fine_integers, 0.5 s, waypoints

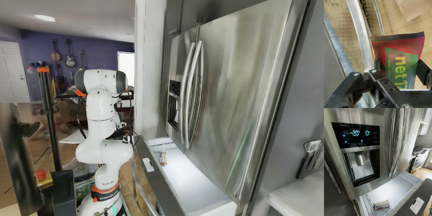R 181 342 -16, 23 -17 -96, -82 50 -28, 55. Camera -109 -624 600, 54 80 -26, 84 -54 7
18090,34158,-1640,-14624,26126,-3944,5533

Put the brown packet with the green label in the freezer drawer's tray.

20516,34625,-13565,-16870,26153,-4856,1541
